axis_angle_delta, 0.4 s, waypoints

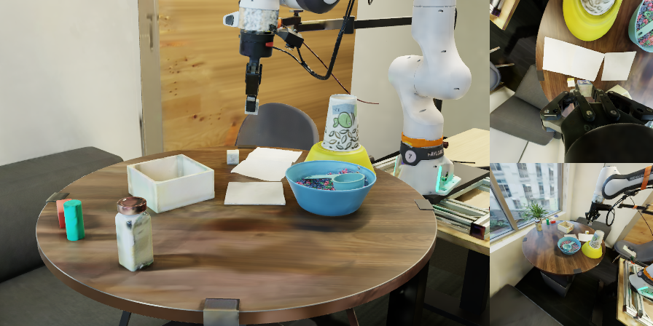R 571 -109 154, 6 -5 -100, 70 71 1, 31. Camera 1388 808 431, -62 -71 -32, -75 66 0

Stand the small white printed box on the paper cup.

position: -10.3 13.4 8.5; rotation: -0.20 -0.32 -0.92 13.4; gripper: 0.0
